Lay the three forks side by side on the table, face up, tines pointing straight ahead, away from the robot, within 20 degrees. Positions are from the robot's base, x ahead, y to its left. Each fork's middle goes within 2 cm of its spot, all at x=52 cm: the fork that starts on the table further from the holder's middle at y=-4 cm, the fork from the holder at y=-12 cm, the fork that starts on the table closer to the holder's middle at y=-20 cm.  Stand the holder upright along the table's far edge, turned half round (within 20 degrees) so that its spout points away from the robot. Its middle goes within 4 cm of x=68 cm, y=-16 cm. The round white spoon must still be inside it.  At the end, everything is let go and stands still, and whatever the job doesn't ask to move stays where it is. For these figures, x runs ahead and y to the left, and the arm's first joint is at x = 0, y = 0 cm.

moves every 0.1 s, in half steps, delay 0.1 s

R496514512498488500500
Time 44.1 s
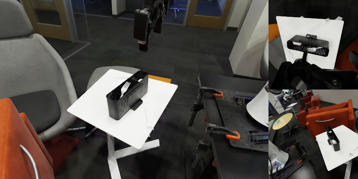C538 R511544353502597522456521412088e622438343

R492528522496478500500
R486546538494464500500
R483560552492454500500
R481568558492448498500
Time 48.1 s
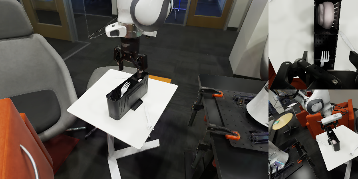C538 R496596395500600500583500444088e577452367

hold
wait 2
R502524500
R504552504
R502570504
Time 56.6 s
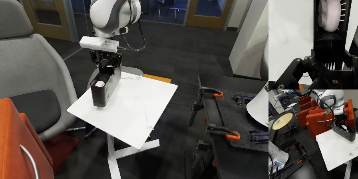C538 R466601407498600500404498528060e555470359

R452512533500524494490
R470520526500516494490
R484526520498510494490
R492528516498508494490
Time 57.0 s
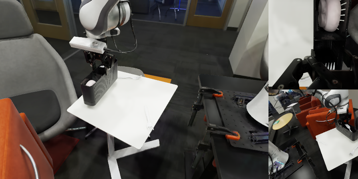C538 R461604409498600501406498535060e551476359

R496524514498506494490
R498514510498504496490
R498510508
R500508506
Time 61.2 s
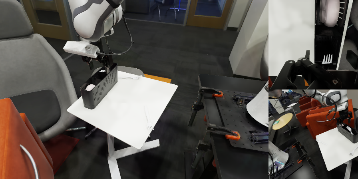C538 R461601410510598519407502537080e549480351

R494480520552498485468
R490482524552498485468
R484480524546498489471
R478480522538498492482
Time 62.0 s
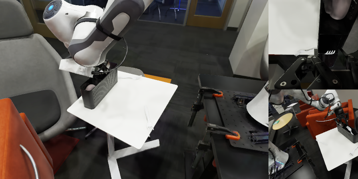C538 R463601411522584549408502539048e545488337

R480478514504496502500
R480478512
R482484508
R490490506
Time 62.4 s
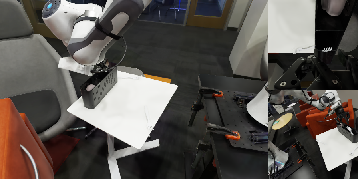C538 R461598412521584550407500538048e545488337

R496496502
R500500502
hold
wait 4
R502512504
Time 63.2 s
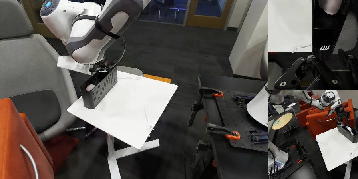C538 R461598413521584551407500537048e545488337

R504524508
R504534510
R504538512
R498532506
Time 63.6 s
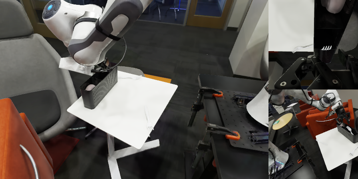C538 R462601415522583551407502538048e545489337

R492524502
R490516496498500506500
R488512494498500506491
R488510494496500506491
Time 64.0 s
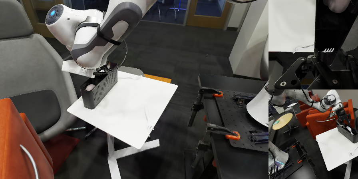C538 R463603416523582552407502537046e544491338

R490510494496500506484
R490510494496500506491
R492516498496500506491
R496520500
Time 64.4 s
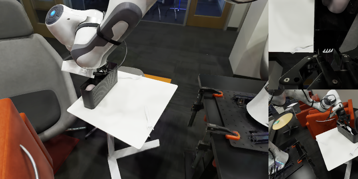C538 R462603416521583551407501537028e544491338

R500518502
R502518504
R502518506
R502514504
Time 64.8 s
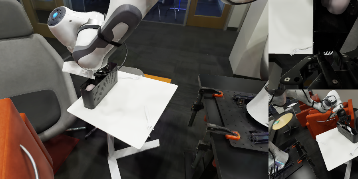C538 R462605417521583551407501537027e544492339

R500512500
R500508498
R498506496
R498506496
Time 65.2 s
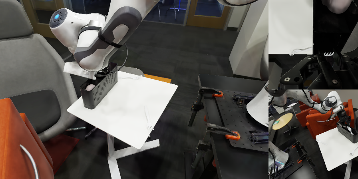C538 R463606418521583551407501537027e543492340

R498506496
R500506498
R500506498498502502473
R502504498500502502473
R502504498500502502476
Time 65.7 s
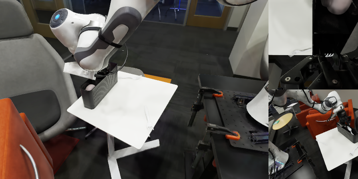C538 R462607418521584551407501537022e543493340

R502504498500502502478
R502504498500502502478
R502504498500500500478
R502502498
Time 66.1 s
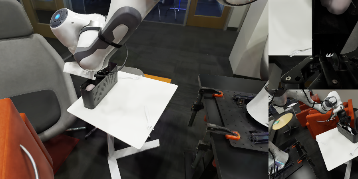C538 R462607418520584551407500537022e543492340

R502502498
R502502498
R502502498
R502502498
R502502498
R502502498
R502502498
R502502498
R502502498
R502502498
R502502498
R504490502490500504490
R504476506480500508490
R508460512466500514490
R512444516454498515490
R518436520448496519490
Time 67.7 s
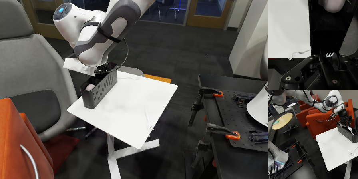C538 R462604420515591539408499539022e545487347

R520434518444496519490
R524438514444496519490
R524442510446494519490
R524448510446494519490
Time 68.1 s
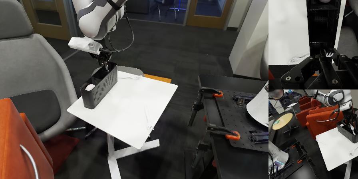C538 R463599425505599516408499540022e550479359

R526454510448492519490
R528462510448492517490
R528466512448492517490
R524472512446492517490
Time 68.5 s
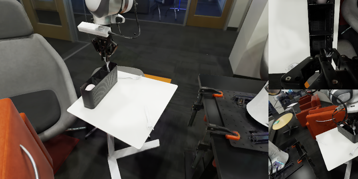C538 R467595430492599487409498541022e556475374

R518474516446492517490
R514480520448492519490
R510490524448492519490
R508504526450492519490
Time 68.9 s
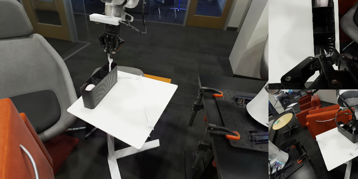C538 R470593433482591462409499541022e561478387

R504514526450490519490
R500512518464490514490
R496514516470490512490
R494510510474492510490
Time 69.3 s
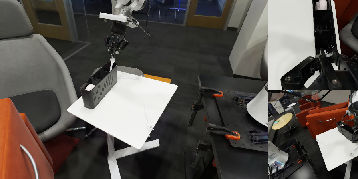C538 R472596437476581447409500541022e563485396

R492508506476492510490
R498508508476492508490
R500506506482492506490
R502508508482492506490
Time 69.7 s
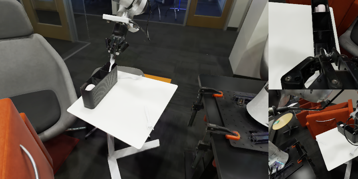C538 R471598438472574439409500541022e564492402

R502510506482492506490
R504512506482492506490
R504508504488492504490
R504504502492492502490
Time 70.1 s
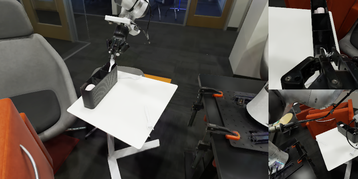C538 R472599439469568433409499541022e565498405

R502502498496492500490
R502500496498490498490
R504500496498492498490
R506500496498492498490
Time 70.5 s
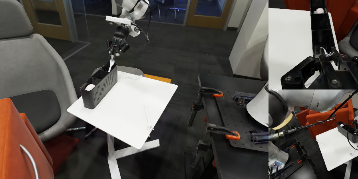C538 R471600439469567432409499541022e565500406

R506500498500492498490
R508498500500494498490
R508500502
R508500502
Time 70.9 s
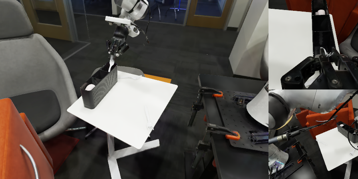C538 R471599439471566431408499538022e565502406

R506500502
R506500502
R504500502
hold
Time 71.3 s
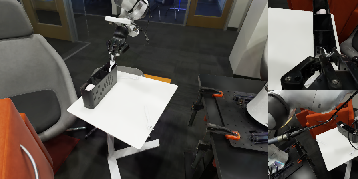C538 R472600439472567431407500537022e565502407

hold
hold
hold
R500500498500500500515
R500500498500500500515
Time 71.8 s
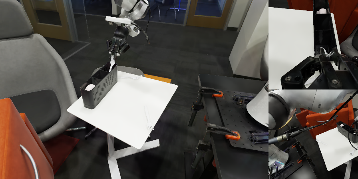C538 R472600439472567431407500537022e565502407

R500500498500500500515
R500500498500500500507
hold
hold
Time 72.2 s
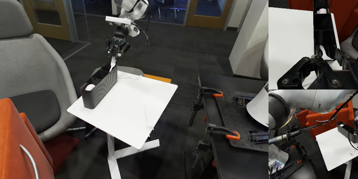C538 R472600439472567431407500537036e565502407

hold
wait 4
R500496500510500496512
R500494502520500490512
R500490504534500486509
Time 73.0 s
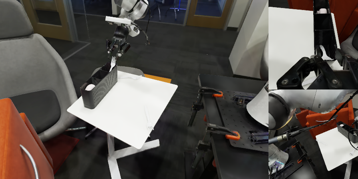C538 R472600440474570434407500536048e564499404

R502484504544502481500
R504480502550502479500
R510476500552504479500
R514478500552504479500
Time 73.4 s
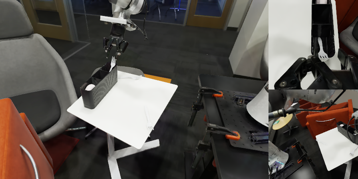C538 R470599441482586453406500535048e560491396

R520480500550504479500
R522486500550506479500
R520490498550506481500
R518494496550506483500
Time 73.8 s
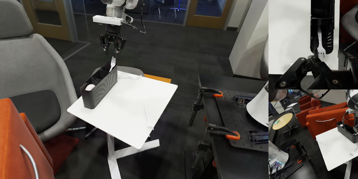C538 R470598441492597477406501535048e557482385

R516494496550504483500
R516494496550504483500
R516494496550504483500
R514494498550504483500
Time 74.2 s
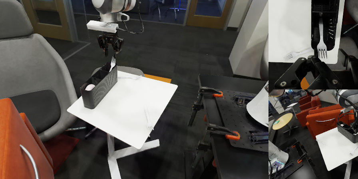C538 R470598441501600499406501535048e554479375

R512494498550504485500
R510494500550504485500
R506498502550502485500
R504502504550502485500
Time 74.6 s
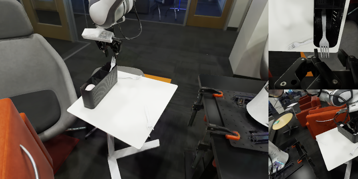C538 R472597440512596524407502536048e550479362

R500506506550500485500
R498508508552500487500
R496508510552500487500
R496506510544500489500
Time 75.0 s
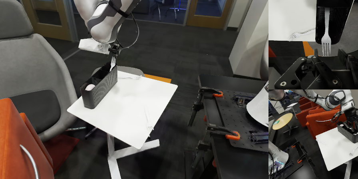C538 R472597439521586547407502537048e547483351

R496506512536500490500
R496502514522500494500
R496498516514500496500
R494496514506500500500
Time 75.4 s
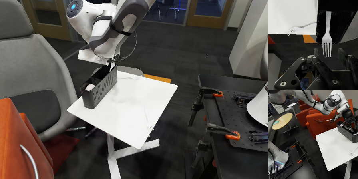C538 R473598439523577559407501536048e545488344

R494494512
R494496508
R492498506
R494500504
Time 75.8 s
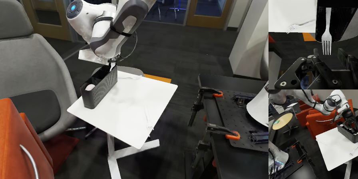C538 R472597440523577560407500536048e544489343

R496502504
R498502504
R498504504
R500502502
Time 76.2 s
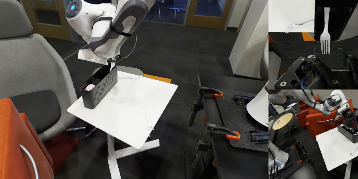C538 R472597440523577560407500536048e544489343

R500502502
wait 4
R502510502
R506520508
R510528514
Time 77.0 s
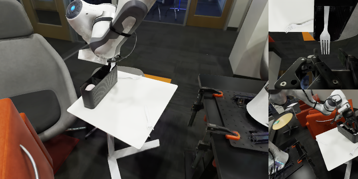C538 R473598441524576560407500537048e544490344

R508534516
R502526514
R498518508
R494510502500498502494
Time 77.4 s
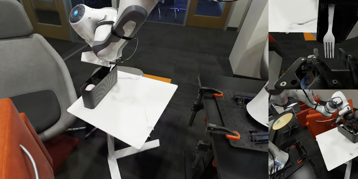C538 R475601444525576560407501537047e543491345

R492508500500498502494
R492506498500498504492
R494506500
R494506500498500502492
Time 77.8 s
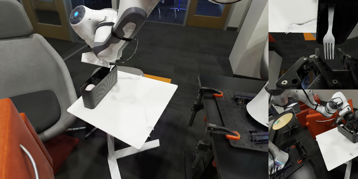C538 R474602444525576560407501537037e543492345

R494506500
R494506500498498502463
R496506498498498502467
R496504498500498502470
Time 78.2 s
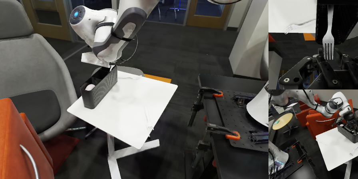C538 R474602444525576560407501537021e543492345

R496502498500498502479
R496502498500498502479
R498502498500500502479
hold
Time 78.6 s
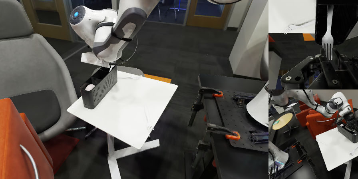C538 R473602444524576560407500537021e543492346

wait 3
R504480504
R506456508
R510420518
R516388528
R522370530488500502490
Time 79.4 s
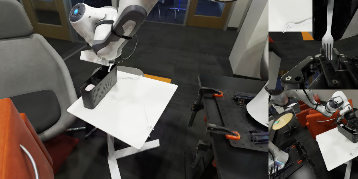C538 R472594447522576561407497537021e545488347

R532368524476500502490
R536394512472500502490
R534420502470500502490
R530458486474500500490
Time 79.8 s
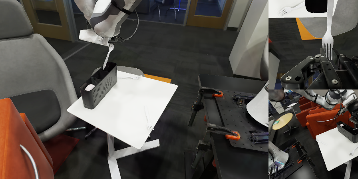C538 R473578453519581556407496537021e549479351

R524484476480498498490
R522498472484498496490
R520504472488498494490
R518502476488500494490
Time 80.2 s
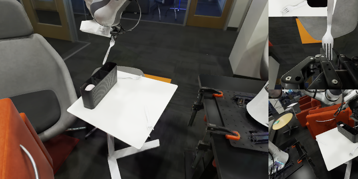C538 R473578452518583553407497537021e551476353

R518498480490500496490
R516494484492500496490
R512492488494500498490
R508494490
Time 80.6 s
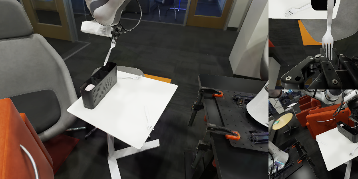C538 R475577450519585550407500537021e551475353

R504498494
hold
hold
hold
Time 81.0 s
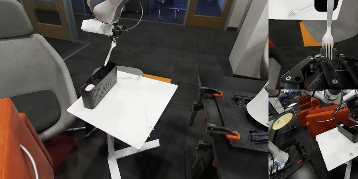C538 R476577449520585549407500537021e552474353

R498500504
R498500504
R498500504
R498500504
R498500504
R498500504
R498500504
R498500504
R498500504
R498500504
R498500504
R498500504
R500504494496490502490
R502510486490480504490
R508516472482468506490
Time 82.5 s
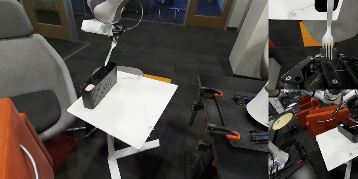C538 R475578450517585549405500533021e553472353

R517520456472458508490
R521518444466452508490
R523514438462450508490
R523510434462450506490
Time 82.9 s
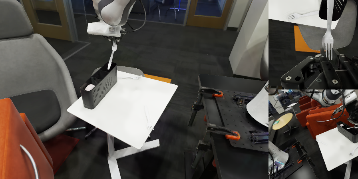C538 R477582446508591542401501515021e556469356

R523508432462448506490
R521508432464448504490
R521508434464448502490
R521508436466448500490
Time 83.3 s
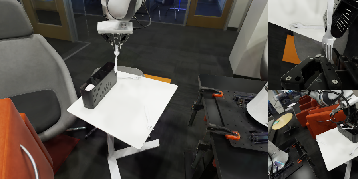C538 R480586438499597524401502488021e563462363

R519510438468448498490
R521512436470446496490
R521514436470446492490
R519518434474444492490
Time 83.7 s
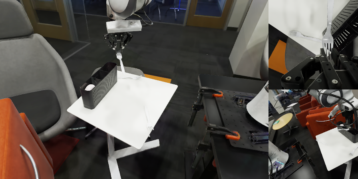C538 R482589431498600510407501463021e566461368

R517522436476444492490
R513528438480444492490
R511536438484442492490
R509544440488442494490
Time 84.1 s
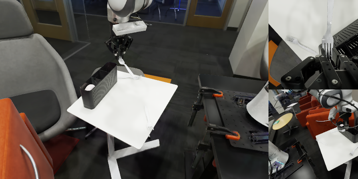C538 R483594423500600501421501439021e566462371

R507552442490440494490
R505556446492440494490
R503556450494440494490
R503556454498440496490
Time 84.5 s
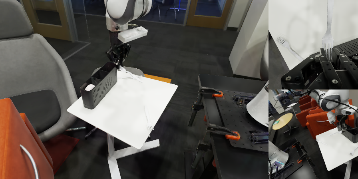C538 R484601415503600496438499421021e565464372

R501556458500440496490
R499558458500438496490
R499560458500438496490
R492572468500450498490
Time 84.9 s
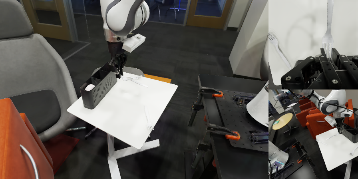C538 R484610407508600497466500406021e561468373

R488580480500460500490
R484580490500470500490
R482568498500478502490
R478558504502484502490
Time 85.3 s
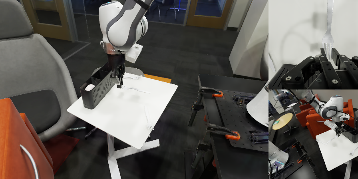C538 R484620404510599497477499403021e557473373

R476548506502488502490
R476540506502490502490
R478534506502492502490
R480530506502492504490
